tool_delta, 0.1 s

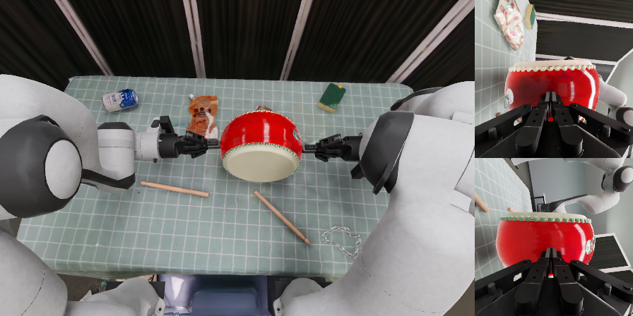R 216 687 296, -100 -3 -2, 2 -99 12, 1. L -64 704 315, 100 1 4, 0 -99 11, 1. Camera 855, 1 93 36, 100 -1 0

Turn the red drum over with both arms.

R502506549497508526499 L473519513496493475499
